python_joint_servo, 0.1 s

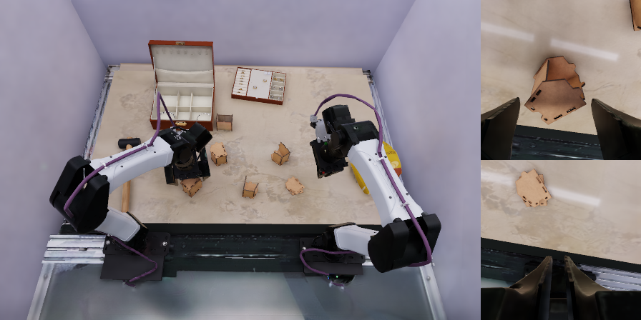R joints 14 69 64 -70 0 -1, 198 -254 158, 23 7 -97, 26 -97 0, 14. L joints -39 83 54 -52 -13 -52, 202 154 71, 25 7 -96, 24 -97 0, 81. Camera -193 -7 960, 47 0 -88, 3 -100 2
right.servo_j([0.240, 1.203, 1.113, -1.225, -0.005, -0.019])
right.gripper.move(0.014)
left.servo_j([-0.686, 1.445, 0.942, -0.901, -0.219, -0.904])
left.gripper.move(0.081)

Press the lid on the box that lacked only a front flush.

left.servo_j([-0.644, 1.461, 1.022, -0.988, -0.176, -0.865])
left.gripper.move(0.082)
